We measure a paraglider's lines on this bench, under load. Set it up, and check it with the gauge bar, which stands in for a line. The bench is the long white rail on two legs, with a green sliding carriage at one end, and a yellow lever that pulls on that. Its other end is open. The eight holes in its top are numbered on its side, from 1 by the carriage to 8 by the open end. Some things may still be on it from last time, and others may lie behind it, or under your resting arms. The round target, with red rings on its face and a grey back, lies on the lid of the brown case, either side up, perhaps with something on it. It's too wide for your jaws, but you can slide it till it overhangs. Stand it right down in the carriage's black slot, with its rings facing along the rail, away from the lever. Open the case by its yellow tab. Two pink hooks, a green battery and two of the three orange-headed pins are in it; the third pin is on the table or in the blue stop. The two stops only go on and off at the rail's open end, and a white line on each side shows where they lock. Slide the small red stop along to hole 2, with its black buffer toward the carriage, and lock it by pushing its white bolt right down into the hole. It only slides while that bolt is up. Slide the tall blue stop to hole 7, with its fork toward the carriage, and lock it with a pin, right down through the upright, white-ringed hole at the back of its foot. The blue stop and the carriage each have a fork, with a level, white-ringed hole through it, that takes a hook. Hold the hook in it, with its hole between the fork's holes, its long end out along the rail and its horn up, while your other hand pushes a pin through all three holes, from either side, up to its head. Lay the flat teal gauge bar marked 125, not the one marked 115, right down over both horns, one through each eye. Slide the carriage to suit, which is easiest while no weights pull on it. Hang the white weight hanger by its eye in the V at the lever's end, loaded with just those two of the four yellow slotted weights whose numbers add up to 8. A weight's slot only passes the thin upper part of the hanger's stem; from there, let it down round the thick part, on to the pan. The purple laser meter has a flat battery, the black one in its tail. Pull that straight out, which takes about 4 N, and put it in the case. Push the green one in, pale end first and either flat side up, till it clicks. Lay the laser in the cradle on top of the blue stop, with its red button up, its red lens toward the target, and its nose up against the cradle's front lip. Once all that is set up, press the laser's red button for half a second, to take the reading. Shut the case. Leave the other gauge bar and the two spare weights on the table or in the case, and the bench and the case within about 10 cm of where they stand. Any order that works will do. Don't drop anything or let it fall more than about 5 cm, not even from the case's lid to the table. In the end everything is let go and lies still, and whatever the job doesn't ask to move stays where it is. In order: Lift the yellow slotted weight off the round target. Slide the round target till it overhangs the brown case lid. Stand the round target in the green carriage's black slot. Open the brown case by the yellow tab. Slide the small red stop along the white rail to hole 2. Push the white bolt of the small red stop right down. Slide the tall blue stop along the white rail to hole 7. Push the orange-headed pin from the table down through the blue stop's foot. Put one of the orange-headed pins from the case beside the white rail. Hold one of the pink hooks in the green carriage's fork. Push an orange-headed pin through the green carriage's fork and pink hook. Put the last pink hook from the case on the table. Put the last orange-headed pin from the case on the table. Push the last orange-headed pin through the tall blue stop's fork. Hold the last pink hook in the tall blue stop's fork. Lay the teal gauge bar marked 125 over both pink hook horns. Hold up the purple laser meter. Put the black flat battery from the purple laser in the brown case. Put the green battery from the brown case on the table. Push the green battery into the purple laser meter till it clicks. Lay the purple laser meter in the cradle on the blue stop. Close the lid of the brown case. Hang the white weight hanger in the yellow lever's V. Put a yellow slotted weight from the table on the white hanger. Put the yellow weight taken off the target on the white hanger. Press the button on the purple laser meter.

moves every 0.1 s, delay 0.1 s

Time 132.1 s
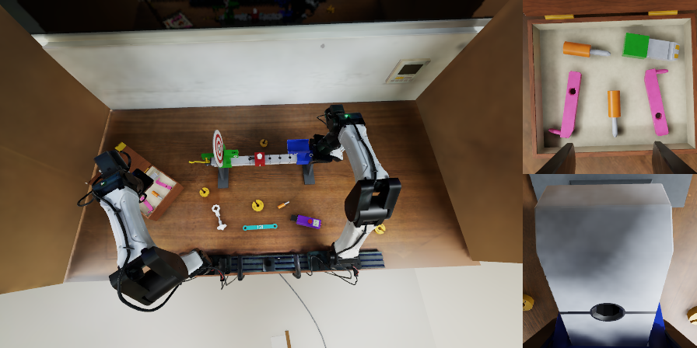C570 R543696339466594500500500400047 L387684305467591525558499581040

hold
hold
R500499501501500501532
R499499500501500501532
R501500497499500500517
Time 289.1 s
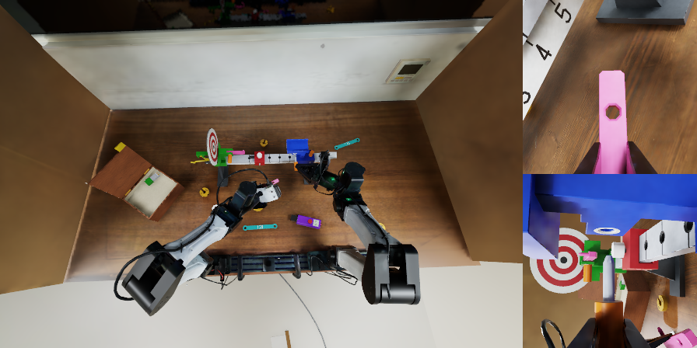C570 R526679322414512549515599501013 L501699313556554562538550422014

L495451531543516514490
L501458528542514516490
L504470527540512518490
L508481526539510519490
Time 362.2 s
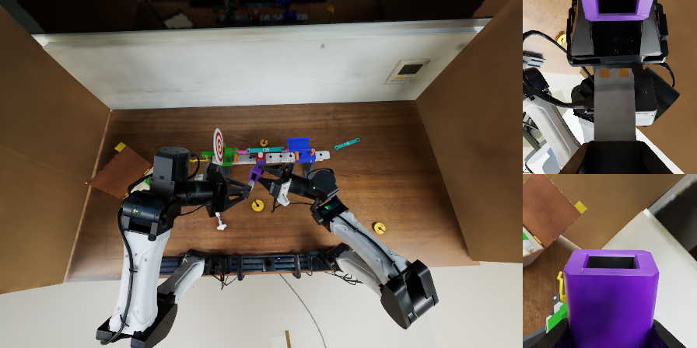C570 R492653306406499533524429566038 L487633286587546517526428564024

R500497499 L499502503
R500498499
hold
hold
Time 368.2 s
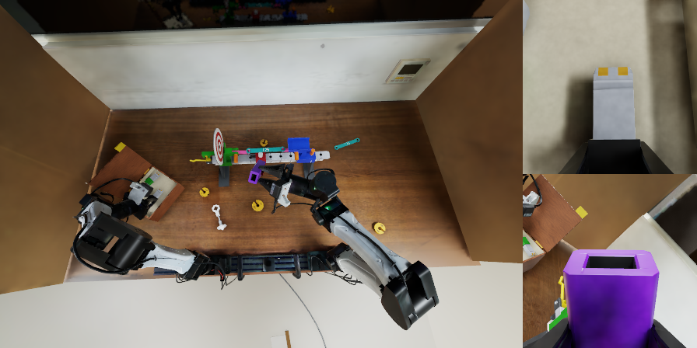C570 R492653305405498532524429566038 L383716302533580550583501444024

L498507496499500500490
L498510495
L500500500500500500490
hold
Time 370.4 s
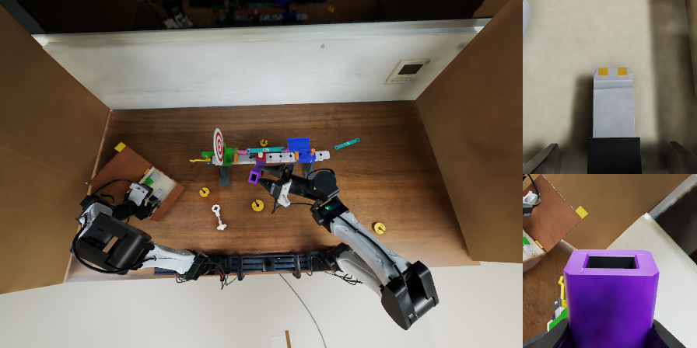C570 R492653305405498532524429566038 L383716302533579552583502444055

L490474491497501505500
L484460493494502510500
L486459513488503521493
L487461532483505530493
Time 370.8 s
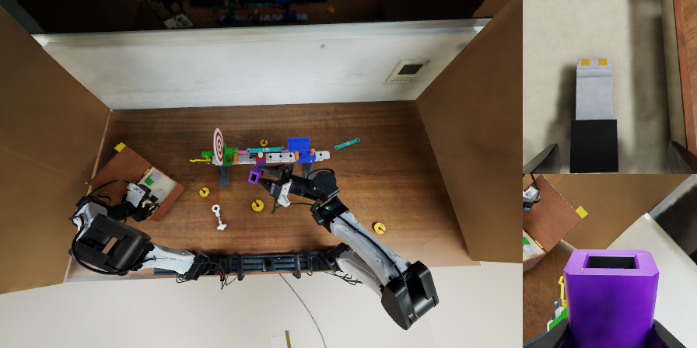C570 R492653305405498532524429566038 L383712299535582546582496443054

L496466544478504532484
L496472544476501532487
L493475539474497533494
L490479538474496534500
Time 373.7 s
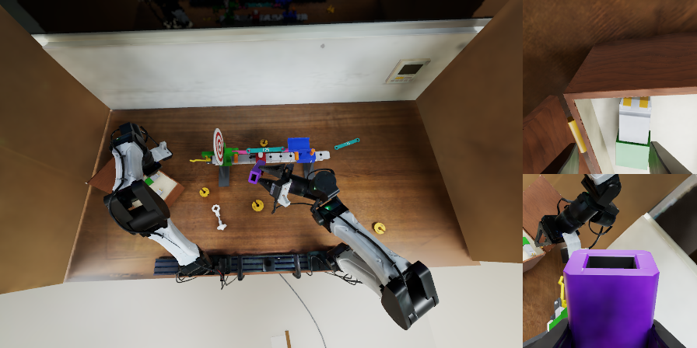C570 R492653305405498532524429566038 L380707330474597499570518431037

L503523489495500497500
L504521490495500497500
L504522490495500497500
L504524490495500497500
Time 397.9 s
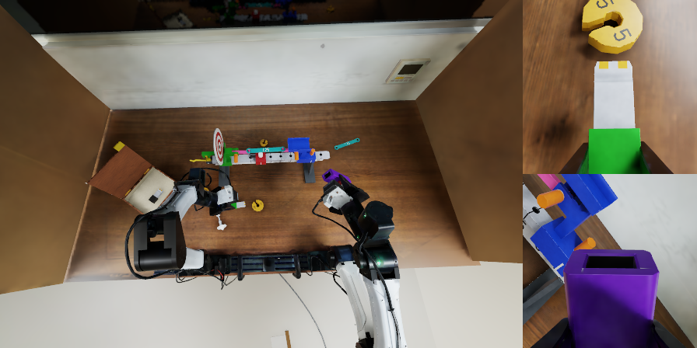C570 R550660305474531592555427540038 L467715295569573494516477404024

R449500512516462488490 L527436506478480480490
R448500510517461488490 L528434506477479479490
R448501509517461487490 L528432505476479479490
R448503508517461487490 L527431504475479479490
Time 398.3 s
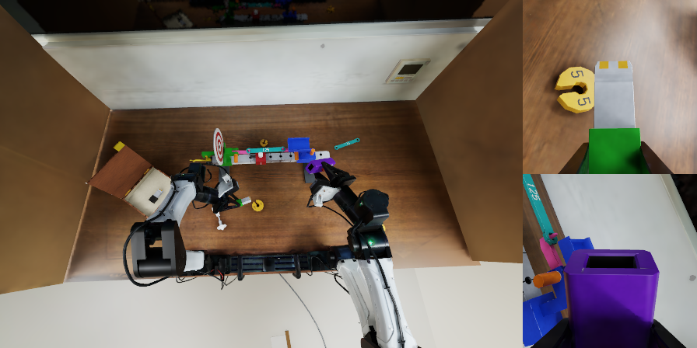C570 R538654312450517585535414538038 L474702294580559490526451417024

R449502507517461487490 L527430503474479478490
R450495505519461488490 L525432502474479479490
R451484504523461489490 L524433500474480479490
R460483500521467492490 L521439499475483481490
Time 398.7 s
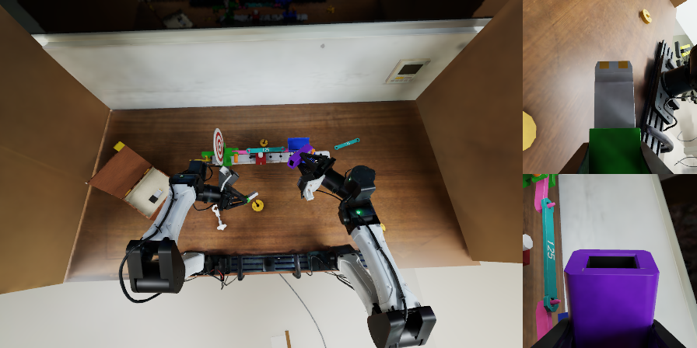C570 R522655321421513560508405531038 L483683294592539497530426440024

R469484495518473494490 L519447493473485482490
R482490491512482496490 L515458490471488484490
R490493491508489498490 L513463488470489486490
R495495492506494499490 L512466489471490487490
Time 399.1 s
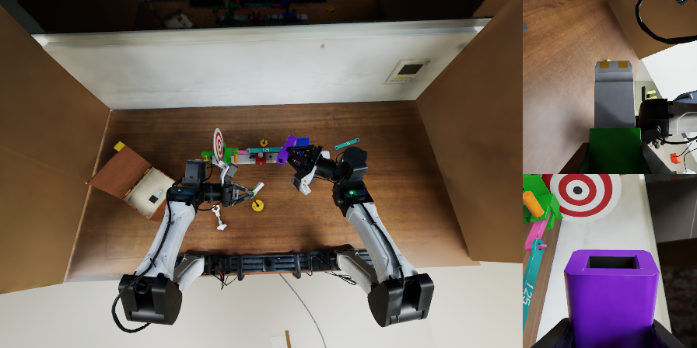C570 R515652322412511546499402521038 L488670294597526504525415454024

R497496494504496499490 L511468489471490488490
R498497495504497499490 L510469489469490488490
R498497495503497500490 L510470490468489488490
R498498496502498500490 L513467493466487487490
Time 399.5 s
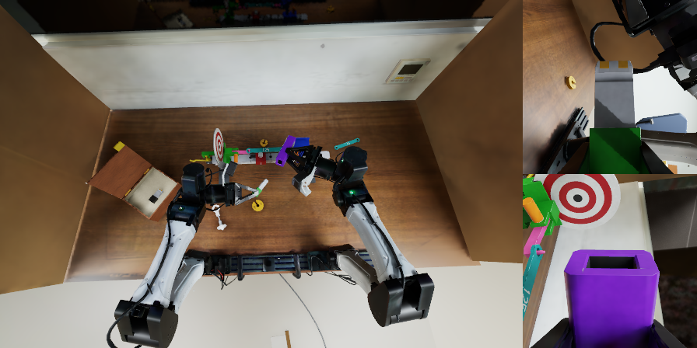C570 R514652321410510543498402518038 L493658291599512509514405472024

R499498497 L514464497464485486490
R500499498 L516467509465483487490
L517471520467482488490
L512482527477485492490
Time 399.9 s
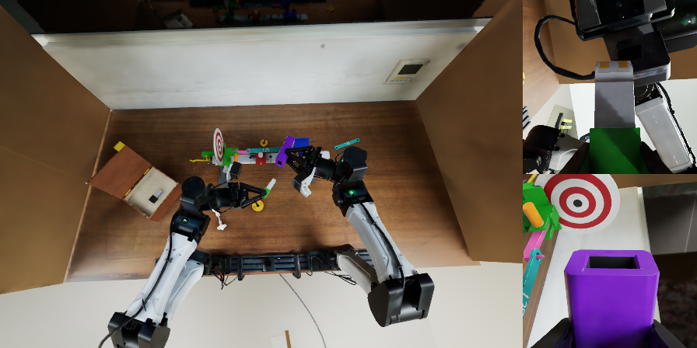C570 R514651321410510542497402517038 L499649289599504513504400498024

L507486530487487494490
L501485523496490496490
L499482514501493497490
L498480509504494498490
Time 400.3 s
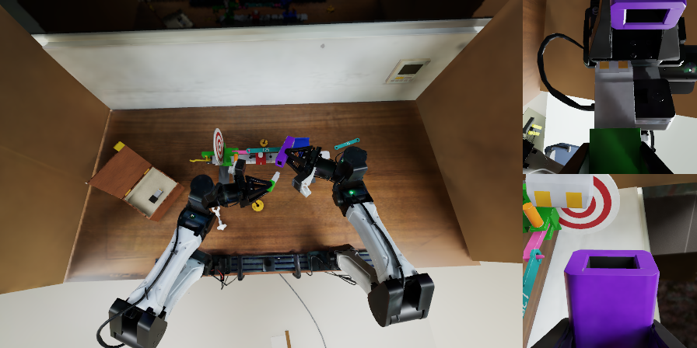C570 R514651320410510542497402517038 L503651295598504521500402518024

L498479507505495498490
L498480506505496498490
L498481506505496498490
L498485505504496499490
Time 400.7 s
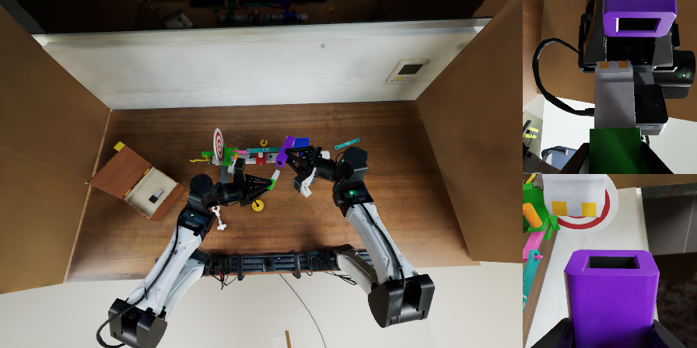C570 R514651320410509542497401517038 L503648295597502522499401516024

L499490503503497499490
L499494501
L499497499
L500497498
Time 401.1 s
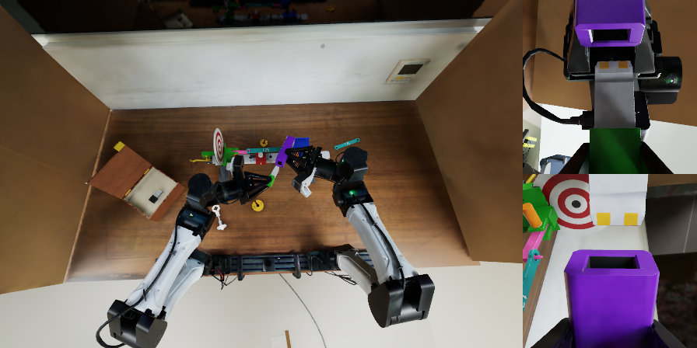C570 R514651320410509542497401517038 L502646297597502525498401515024

L500498498
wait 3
L501501502500499501490
L503503504501497501490
L504504505501496501490
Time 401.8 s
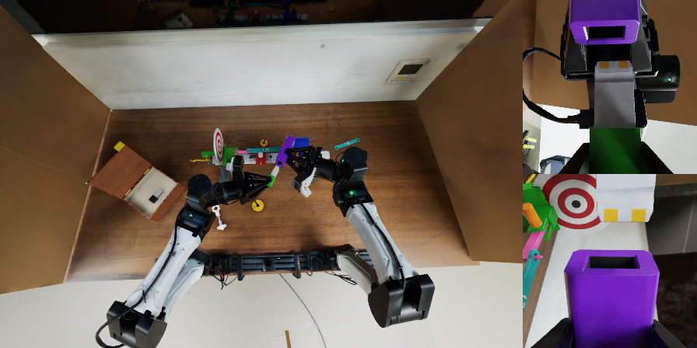C570 R514651320410509542497401517038 L503645296597501526497401514024

L503505508501496502490
L503506510501496502490
L503506510500497502490
L503506509
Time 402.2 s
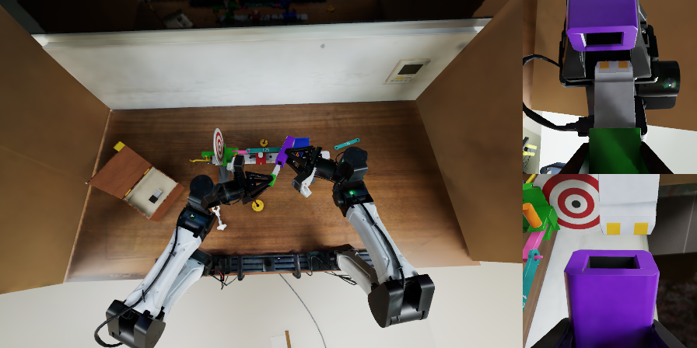C570 R514651320410509542497401517038 L504646298596502529498401513024

L502505507
L501505505
L501505504
L501505504
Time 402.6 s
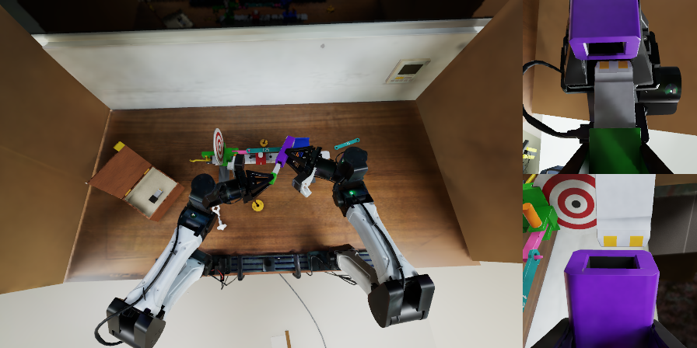C570 R514651320410509542497401517038 L504646299596502530498401514024

L501504503
L500502502
hold
hold
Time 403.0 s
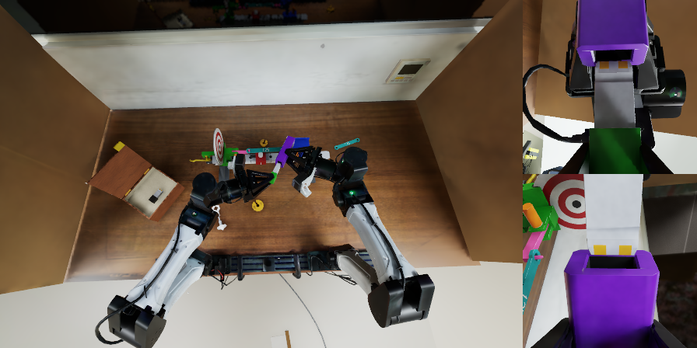C570 R514651320410510542497401517038 L504647299595503530499401514024

hold
L500500501
L501501502501500499490
L501502505
L502504506
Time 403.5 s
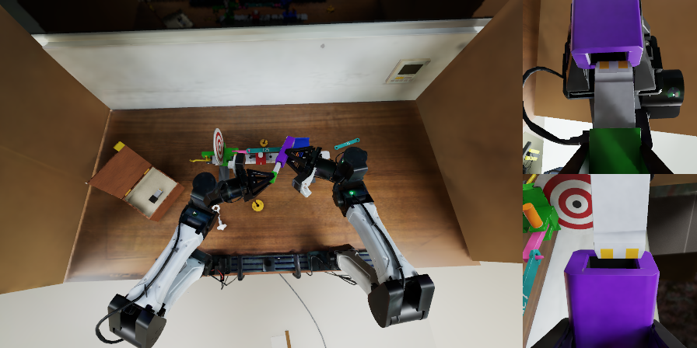C570 R514651320410510542497401517038 L504646300595501530498401511024

L502506505
L502505505
L502504507
R498499498 L502504507
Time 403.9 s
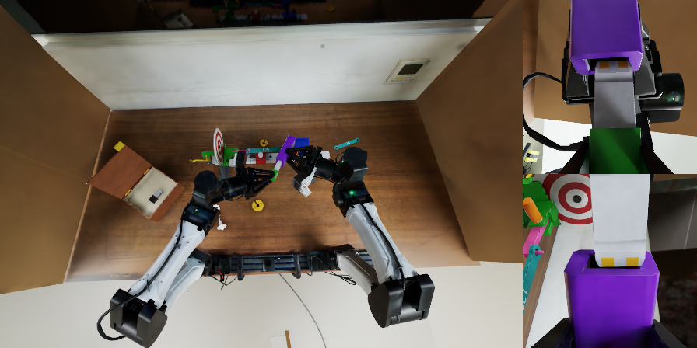C570 R515651321411510544498402517038 L505647302596501529498401511024

R497499496500497500490 L503504507
R496499495500496500490 L503504508
R496499494500495500490 L500500500500500500490
R495499493500495500490 L500500500
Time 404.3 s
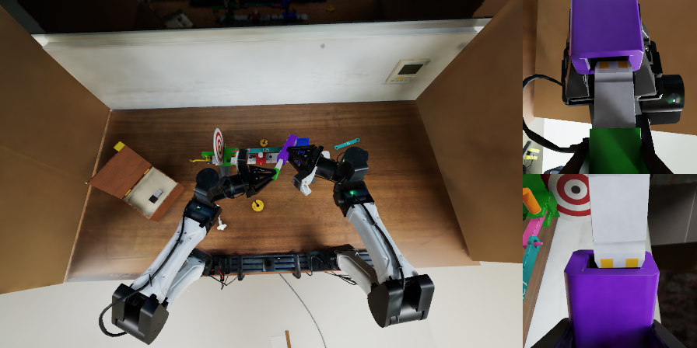C570 R516651322412510546498402517038 L506647303596501528498401511024

R494498493500495500490
R495498494500495500490 L499499499
R495498494500495500490 L498500499
R495498494500495500490 L497499498
R495498494500495500490 L497500497
R495498494500495500490 L496500497
R495498495501496500490 L496500497
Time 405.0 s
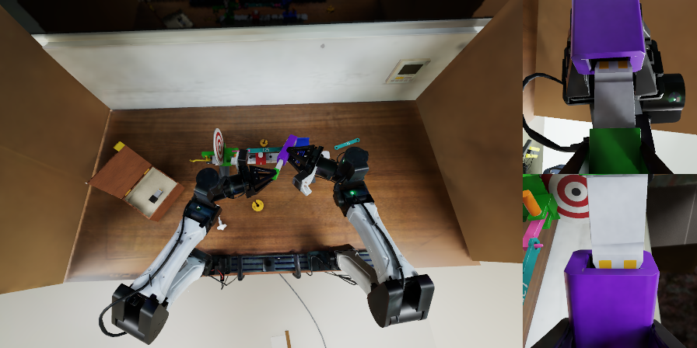C570 R515651322411510545498402517038 L506647302596502528498401512024

R495499495500496500490 L495500496
R496499496500496500490 L496500497
R496499496500497500490 L496500497
R496499497 L497500497
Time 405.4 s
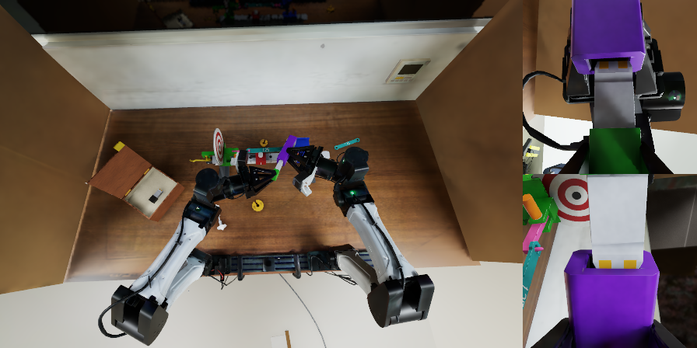C570 R515651321411510544498402517038 L506647302596502528498401512024

R496499497 L497500497
R496499497 L495502499499500500490
R496499497 L493503500497501500490
R497499498 L495503503
R498499499 L497503506
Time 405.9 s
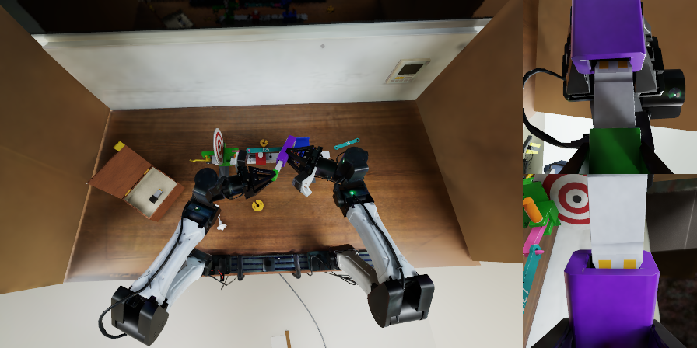C570 R515651321410510543498402517038 L505647301597502526499401512024

L500503509
L502503511
R499498500 L502503511
R498497499 L500500500500500500490
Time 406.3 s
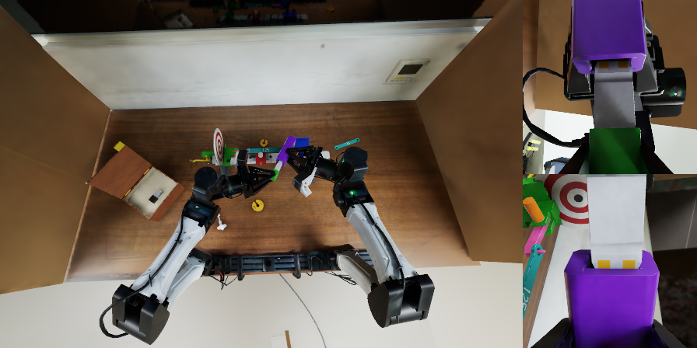C570 R515652321411510544497402518038 L505648302597502525499401513024

R497497497 L500500500
R497497497 L499500500
R497497497 L498500499
R497497497 L498500499
R497497497 L497500498
R497497497 L496500498
R498498498 L496500497
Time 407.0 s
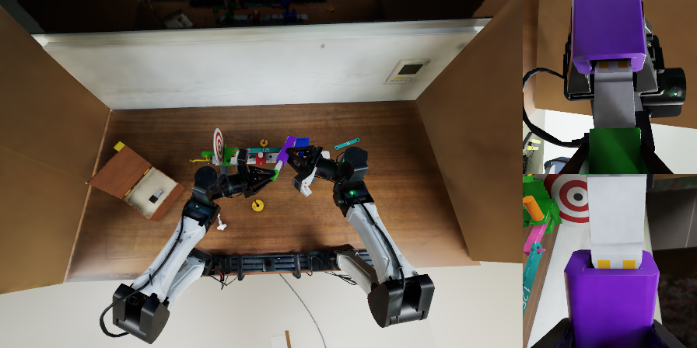C570 R515651321411510543497402518038 L505647301597502525499401512024

R498498499 L495501498
L495502498
L495503498
L496504499
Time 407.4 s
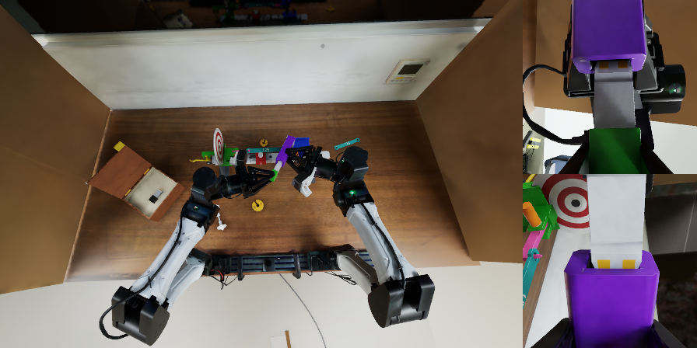C570 R514651320410510542497401517038 L504647301597501524498401512024

R501502501 L496504500
R501502502 L497504500
R501502502 L497504500
R502502502 L497504500
R502502502 L497504501
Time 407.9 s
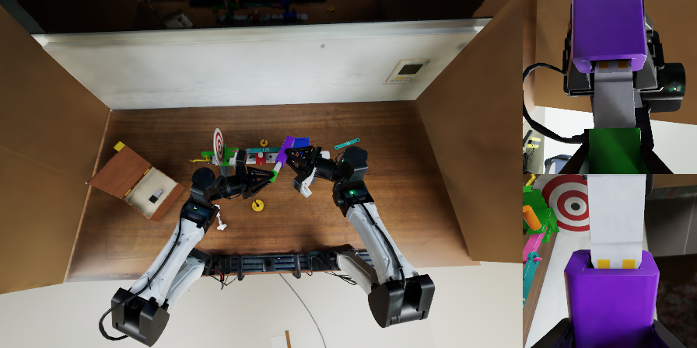C570 R514650320409509541497401517038 L504646300597501524498401512024

R502502503 L498504502
R503502504 L499504502
R504502505500503500490 L500503501
R504502505500503500490 L500502501
